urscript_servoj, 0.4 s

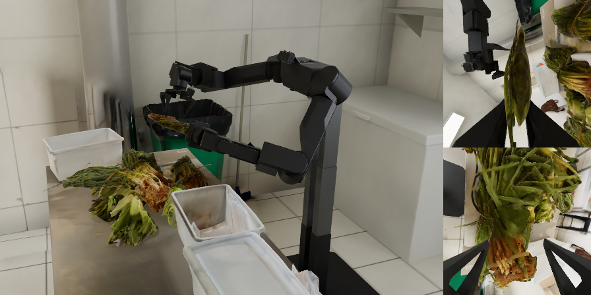R joints -73 36 55 -78 -60 70 74, 526 -171 298, 32 30 -90, 90 21 38, 95. L joints 43 -23 -38 82 -64 0 50, 519 13 274, 18 -98 -3, 35 10 -93, 23. Camera 987 1685 833, -32 -88 -34, -94 34 0
servoj([-1.2801, 0.6320, 0.9665, -1.3527, -1.0411, 1.2278, 1.2882]) # right
rq_move(14) # right
servoj([0.7425, -0.4033, -0.6702, 1.4235, -1.1136, 0.0069, 0.8753]) # left
rq_move(196) # left

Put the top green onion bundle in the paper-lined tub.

servoj([-1.4095, 0.7629, 1.0871, -1.4235, -1.1396, 1.2048, 1.2623]) # right
servoj([0.7068, -0.4450, -0.6445, 1.4939, -1.0794, -0.0345, 0.8370]) # left
rq_move(255) # left
